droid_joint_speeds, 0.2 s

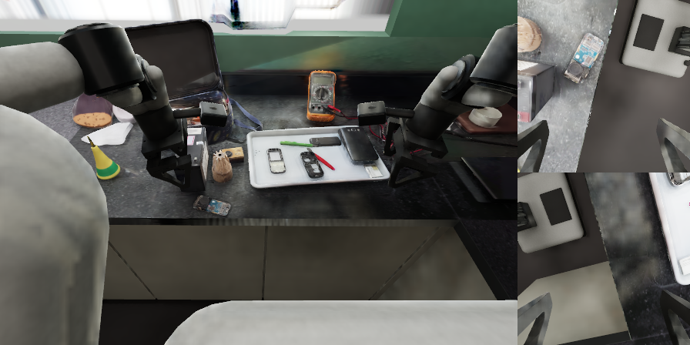R joints -49 78 -41 -140 14 61 -68, 414 -201 179, 1 17 -98, 97 -26 -3, 89. L joints -48 78 -41 -140 13 61 -69, 413 201 177, 1 -17 -99, -97 -25 4, 89. Torso joints 688. Base. Camera 66 59 523, 69 -1 -72, 0 -100 1

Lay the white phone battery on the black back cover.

[0.00, 0.00, 0.00, 0.00, 0.00, 0.00, 0.00, 0.01, 0.00, 0.00, 0.00, 0.00, 0.00, 0.00, 0.00, 0.00, 0.000, 0.047, -0.005, 0.00]
